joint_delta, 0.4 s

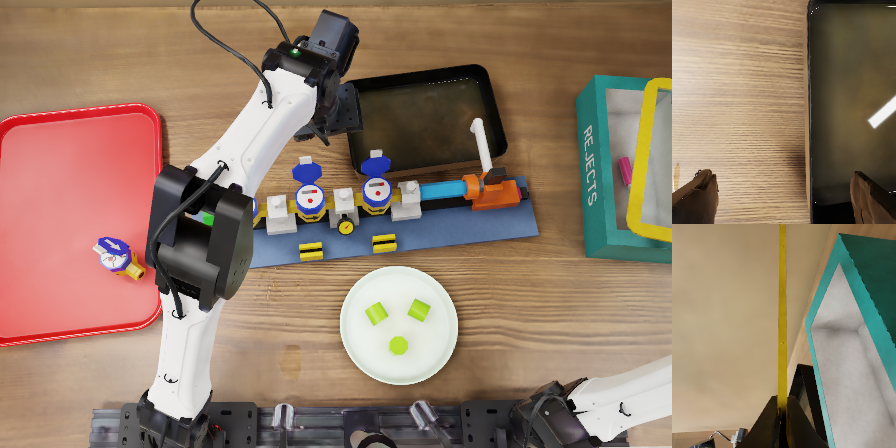R joints -58 118 71 -2 -77 36, 371 -529 153, 90 39 -17, -11 -17 -98, 4. L joints -24 131 112 -56 2 -31, 463 37 89, 23 -15 -96, 12 -98 19, 64. Camera 24 35 906, 31 0 -95, -1 -100 0

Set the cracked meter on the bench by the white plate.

R524407564172474167496 L573444472453525633501
